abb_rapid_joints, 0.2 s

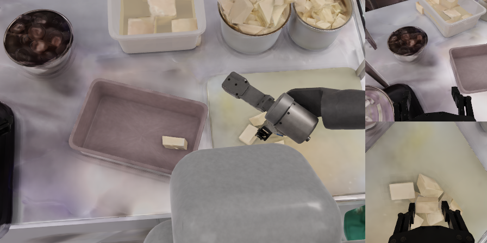R joints 107 40 -126 -122 126 43 -52, 376 -142 85, 37 -5 -93, 70 -63 32, 46. L joints 24 43 -57 -118 -15 58 -71, 360 439 233, 76 -31 -57, -37 -93 1, 72. Camera -32 81 1051, 40 -2 -92, -6 -100 0
T_ROB_R: MoveAbsJ [107.2,40.3,-126.3,-122.0,126.3,43.0,-52.3], vmax, fine, tool0;
T_ROB_R: g_MoveTo 46.1;
T_ROB_L: MoveAbsJ [23.7,42.8,-57.1,-117.8,-15.0,58.3,-70.6], vmax, fine, tool0;
T_ROB_L: g_MoveTo 72.4;

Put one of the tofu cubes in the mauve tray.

T_ROB_R: MoveAbsJ [105.6,40.3,-126.9,-121.1,124.3,42.4,-51.4], vmax, fine, tool0;
T_ROB_R: g_MoveTo 47.1;
